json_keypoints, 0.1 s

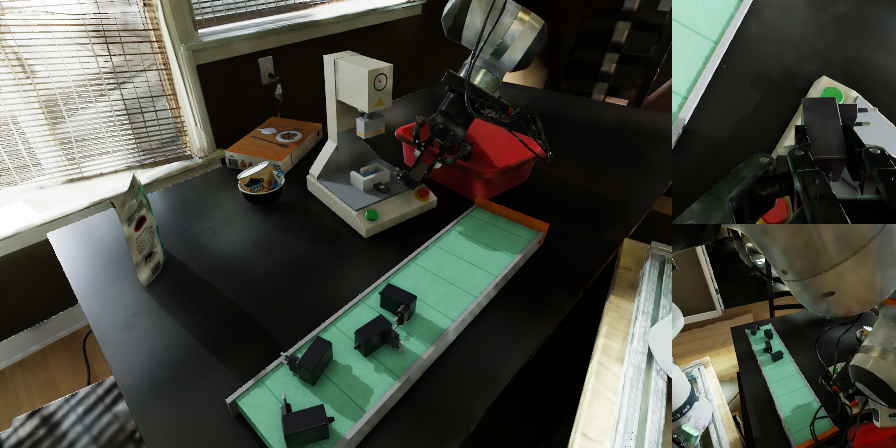R 503 -187 140, 22 62 -75, 89 20 42, 28. Camera 191 502 535, 51 -63 -59, -80 -60 -4
{"arm": {"points": [476.8, -261.8, 230.1, 481.9, -192.1, 129.6, 524.3, -182.7, 149.7]}}

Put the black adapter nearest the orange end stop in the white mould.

{"arm": {"points": [512.7, -320.6, 220.3, 532.5, -231.3, 141.9, 551.8, -233.9, 146.4]}}
